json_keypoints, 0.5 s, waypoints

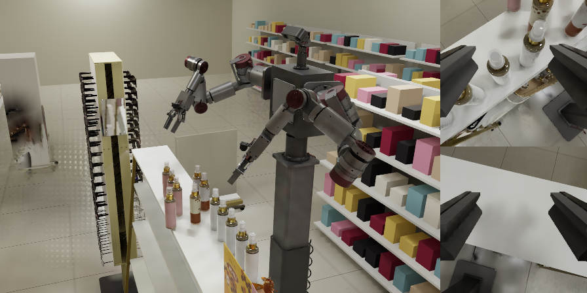R 483 -301 202, 55 15 -82, 25 -97 0, 59. L 432 416 240, 46 -33 -83, -58 -81 0, 59. Camera 942 1675 848, -32 -88 -34, -94 34 0
{"right": {"points": [417.1, -318.9, 300.5, 473.3, -263.4, 202.0, 493.4, -339.6, 202.0]}, "left": {"points": [377.0, 455.5, 338.9, 408.8, 383.6, 239.9, 454.9, 448.0, 239.6]}}

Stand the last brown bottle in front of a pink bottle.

{"done": true}
